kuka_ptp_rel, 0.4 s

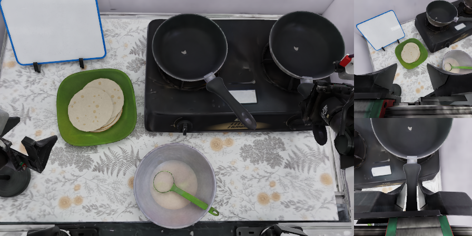R joints -13 78 71 -37 -6 -4, 358 -371 215, 72 -7 -69, -10 -99 -1, 30. L joints 14 53 65 -44 34 19, 270 283 296, 82 -38 -43, -42 -91 1, 92. Camera 145 -3 852, 26 -3 -96, -1 -100 3

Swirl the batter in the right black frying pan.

R: PTP_REL {A1 0.08, A2 0.77, A3 -1.43, A4 0.84, A5 0.16, A6 -0.12}
R: GRIP(0.0)
L: GRIP(91.8)
